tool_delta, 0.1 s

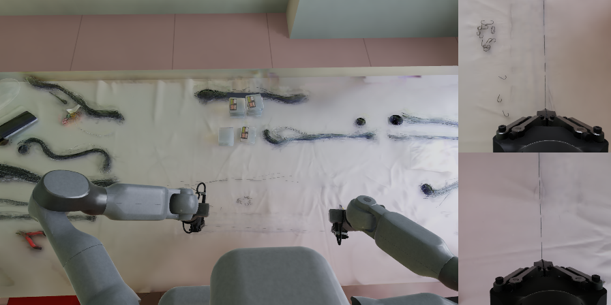R 417 1239 248, 1 100 1, 5 -1 100, 0. L -76 1242 269, 21 98 0, -5 1 -100, 0. Camera 1312, 2 91 42, 100 -2 0

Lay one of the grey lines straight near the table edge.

R540465507501501493499 L466554498500500493499
